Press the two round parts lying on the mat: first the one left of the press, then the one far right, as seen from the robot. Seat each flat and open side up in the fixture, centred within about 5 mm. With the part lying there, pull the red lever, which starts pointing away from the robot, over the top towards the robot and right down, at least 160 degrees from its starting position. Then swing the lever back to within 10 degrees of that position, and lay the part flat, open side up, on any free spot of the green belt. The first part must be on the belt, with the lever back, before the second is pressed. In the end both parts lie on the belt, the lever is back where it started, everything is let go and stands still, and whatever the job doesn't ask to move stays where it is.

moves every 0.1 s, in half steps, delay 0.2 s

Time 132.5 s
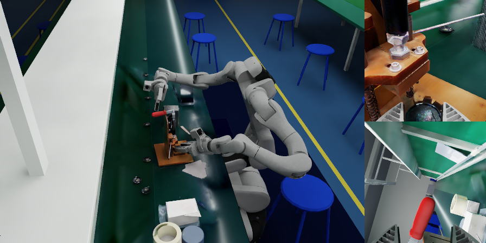C534 R464729617497493400473596494055e531760727 L493785601435552556565500576040e625735516

L513474489
L534466461
L551466433502498500500
L525490398502490500500
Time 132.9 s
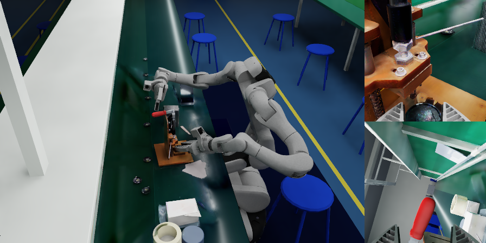C534 R464729617497493400473596494055e531760728 L495781598435552555565501576040e628734517

L488506378504484502500
L462512363504480504500
L454512363501480506500
L437508371501478506500
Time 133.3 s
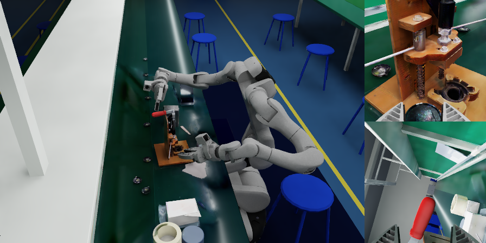C534 R464729617497493400473596494055e531760728 L497779577431551551560501580040e640733523

L420506381502476504500
L398500397500474504500e435504465
L384496412500474502500e418498459
L372496431500472498500
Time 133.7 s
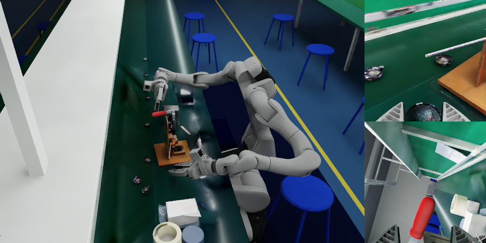C534 R464729617497493400473596494055e531760728 L484782552422549539545501589040e635735521

L363490442500472498500
L362480450498474500500
L362474450496474500500
L384474458496478500500
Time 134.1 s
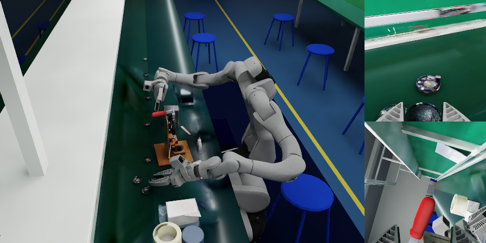C534 R464729617497493400473596494055e531760728 L460786538417551524527499596040e616735513

L401472464498482504500
L436492477500490504500
L461504488499496506500
L480516496
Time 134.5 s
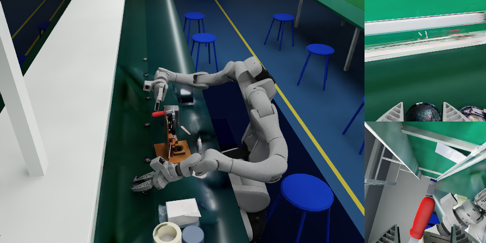C534 R464729617497493400473596494055e531760728 L441788532417554511513499599040e597732510

L490520499
L494514499e500522504
L496510500e502522504
L498504502502500500517
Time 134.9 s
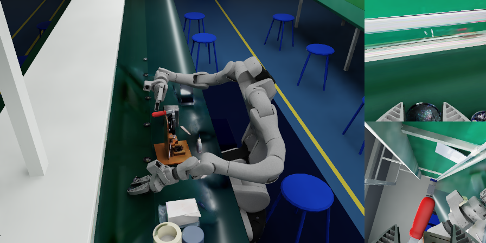C534 R464729617497493400473596494055e531760728 L438792531416553510512500599040e594733510

L500500502500500500517
L498498502500500500512
hold
hold
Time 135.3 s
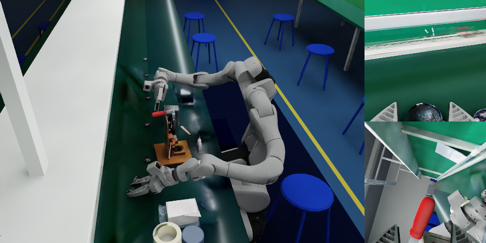C534 R464729617497493400473596494055e531760728 L438793530416553510512500599054e594735511

hold
hold
L504486500
L510474499
L532452497
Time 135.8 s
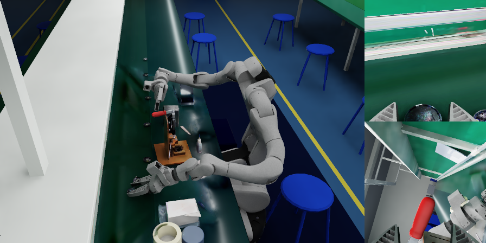C534 R464729617497493400473596494055e531760728 L437792530416553510512500599055e594735510

L553440497
L558452500
L556466502
L540478504
